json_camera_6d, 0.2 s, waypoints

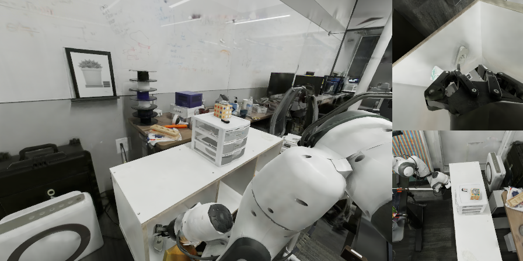R -128 405 615, -56 54 63, -83 -38 -41, 53. Camera 687, 6 -92 -38
{"arm": {"position": [-0.128, 0.405, 0.615], "rotation": [-0.015, 0.749, -0.663, -0.829, -0.380, -0.411], "gripper": 0.053}}

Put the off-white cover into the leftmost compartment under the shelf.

{"arm": {"position": [-0.095, 0.394, 0.573], "rotation": [0.024, 0.681, -0.732, -0.833, -0.391, -0.392], "gripper": 0.052}}
